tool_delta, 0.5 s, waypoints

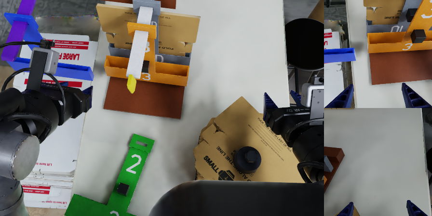R 272 681 293, -14 46 87, 99 8 12, 62. L -185 645 297, 23 68 70, 97 -10 -22, 58. Camera 891, 0 93 36, 100 0 0

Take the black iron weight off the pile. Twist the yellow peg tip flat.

R504497477503474507497 L550537469505490502482
